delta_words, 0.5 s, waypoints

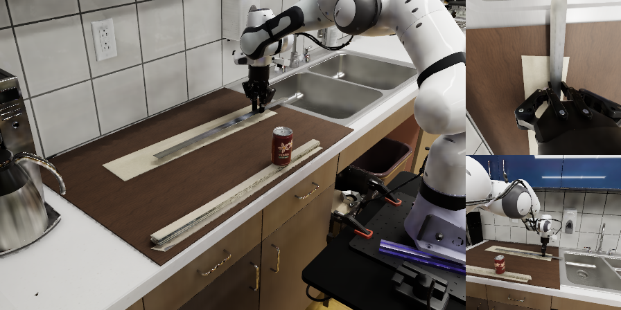R 90 656 1481, 1 100 -2, 73 -2 -68, 30. Camera 881, 0 50 87, 100 0 0

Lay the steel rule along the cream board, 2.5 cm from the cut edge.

R left 52 up 6 near 46 tipaway 1 cw 2 tipleft 1 close 29
